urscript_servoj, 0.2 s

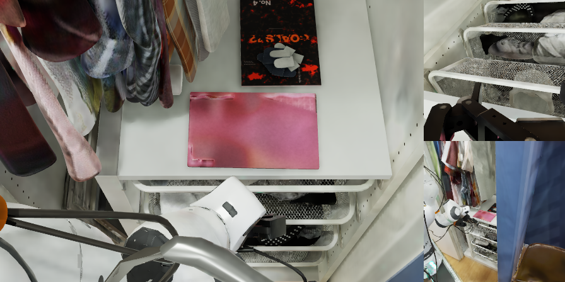R joints 81 44 -49 -158 -2 205 36, 434 113 -1, 51 -19 -84, -14 94 -30, 89. Camera 149 61 869, 41 15 -90, 31 -95 -2
servoj([1.4197, 0.7760, -0.8552, -2.7623, -0.0352, 3.5814, 0.6219])
rq_move(1)

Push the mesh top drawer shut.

halt
